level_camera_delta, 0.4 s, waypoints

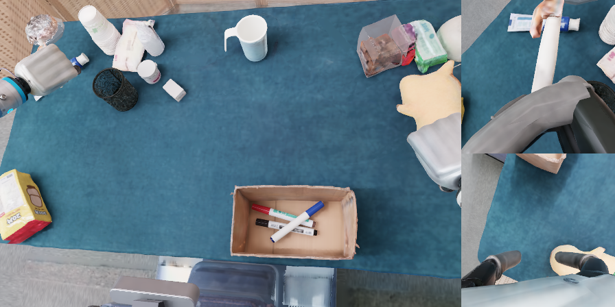R 227 621 148, 3 99 -10, -37 10 93, 43, tips -14 94 120, -31 131 144, -34 76 91, -46 75 79, -60 76 58. L -542 663 409, -42 88 21, 74 20 64, 17, tips 0 98 109, 20 123 138, 25 79 87, 42 76 78, 55 79 64. Camera 859, -18 94 29, 98 18 0

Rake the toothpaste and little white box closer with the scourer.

R500500500500500500505t500500500i500499500l500500500 L456514512495501508483t500500500i500501500
